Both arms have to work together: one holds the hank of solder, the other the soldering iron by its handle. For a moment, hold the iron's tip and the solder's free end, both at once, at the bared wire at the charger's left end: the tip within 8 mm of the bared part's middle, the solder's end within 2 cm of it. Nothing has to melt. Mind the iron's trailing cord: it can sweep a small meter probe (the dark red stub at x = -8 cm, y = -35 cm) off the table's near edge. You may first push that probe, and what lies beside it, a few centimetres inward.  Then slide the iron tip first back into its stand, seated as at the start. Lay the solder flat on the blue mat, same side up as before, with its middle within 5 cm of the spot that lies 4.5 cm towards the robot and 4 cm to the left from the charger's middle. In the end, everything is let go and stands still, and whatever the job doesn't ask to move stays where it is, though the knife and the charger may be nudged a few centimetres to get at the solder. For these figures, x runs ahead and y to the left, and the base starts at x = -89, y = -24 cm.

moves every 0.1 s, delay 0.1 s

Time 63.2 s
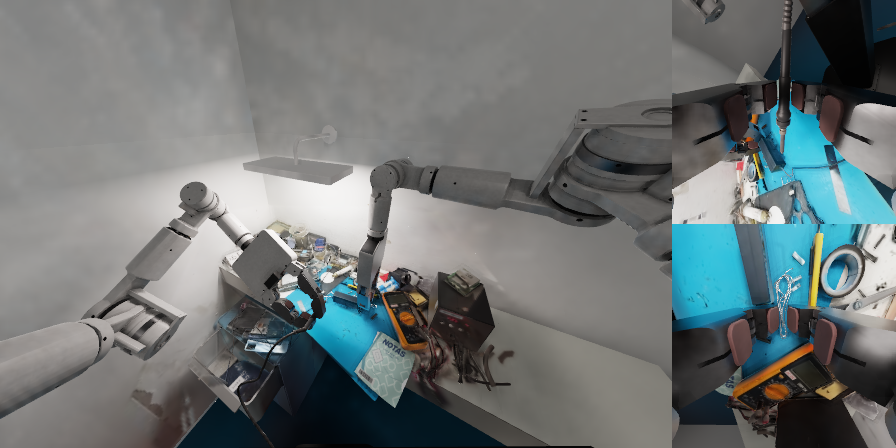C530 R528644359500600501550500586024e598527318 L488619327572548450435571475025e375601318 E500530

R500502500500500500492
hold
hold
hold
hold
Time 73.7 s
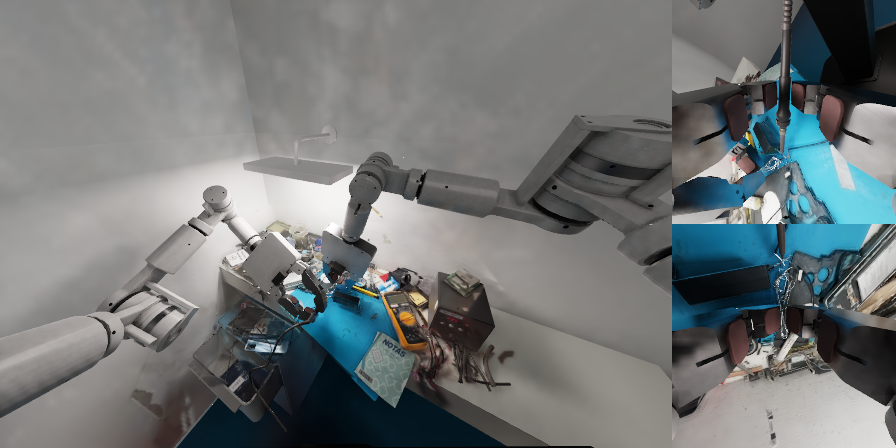C530 R503638377488594533419472551015e594531319 L489628338572549450435572476025e381598321 E500530

hold
hold
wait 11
R500500500499501501500 L499499499
R500499500498502501500 L499498497
R500497501497504501500 L498496494
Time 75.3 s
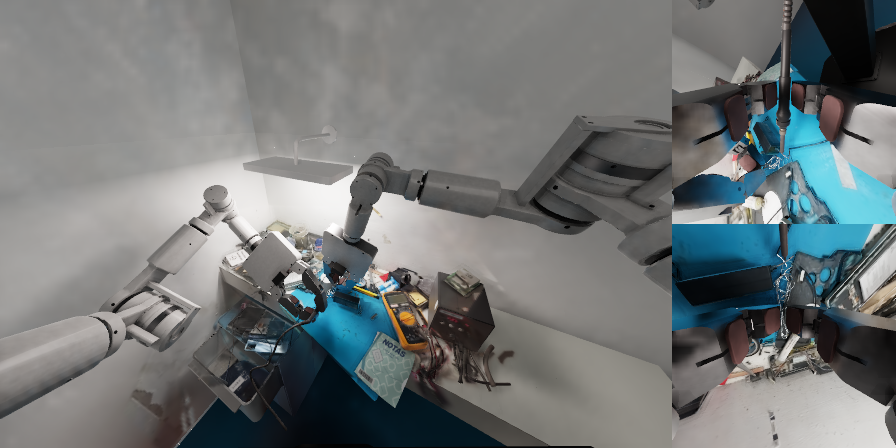C530 R503638377488594532419472552015e594531319 L489628338572549450435572476025e382598320 E500530

R499495502496505502500 L497494491
R499495503496506503500 L495493491
R499495503495508503500 L493493491
R499497501497505502500 L495497495
R499497501498503502500 L493498496
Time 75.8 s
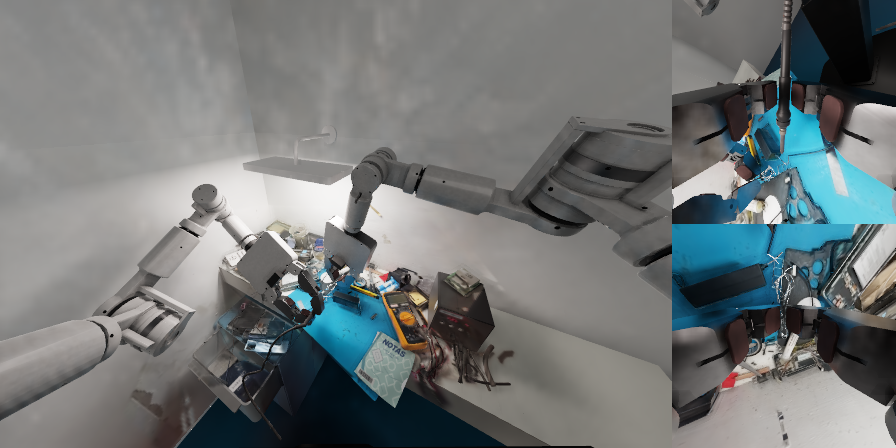C530 R503636378487595527427473563015e592532319 L487625333572549450435572476025e378600319 E500530

R500496501497504502500 L490496495
R500496502496505502500 L488496495
R500498501497503501500 L493498497
R499498500498502501500 L492498497501499500500
R499498500498503501500 L489497495
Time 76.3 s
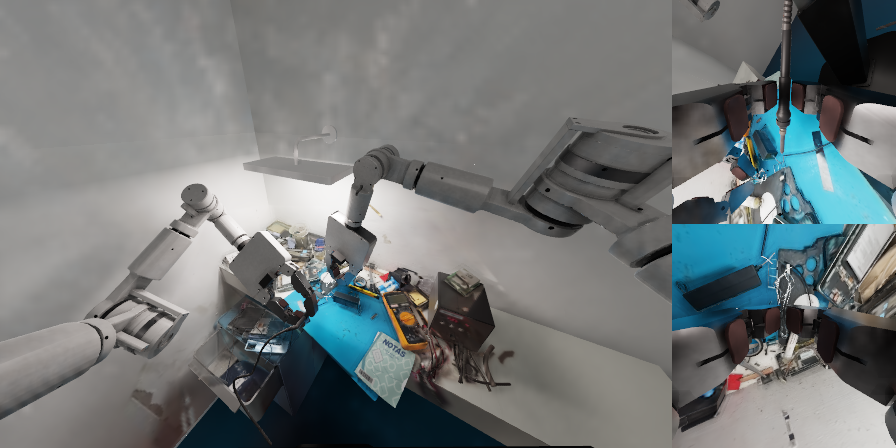C530 R503634379486596523432474568015e591533319 L482623331572549451435572476025e375601317 E500530

R500497501498504501500 L487497495
R499497501497504502500 L488497495501499500500
R499498501498503501500 L492498497
R500499500499503501500 L491498496
R500499499499503501500e502504502 L489497495
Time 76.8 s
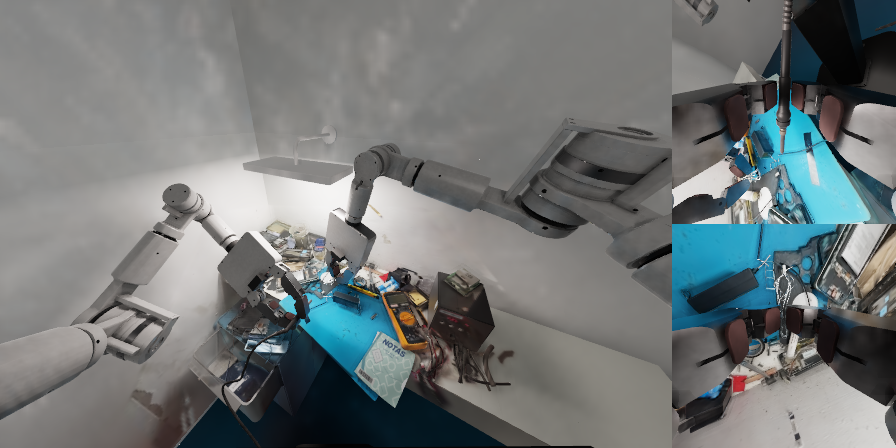C530 R503633379486597520436475573015e590534319 L476622329572550452435572477025e369603315 E500530

R500498498498503501500 L488497495500499500500
R499498498498504502500 L488496495e492507493
R500499499498504501500 L488497495501499500500e494506494
R501499499498504501500 L489497496
R499499497499504501500 L488497495
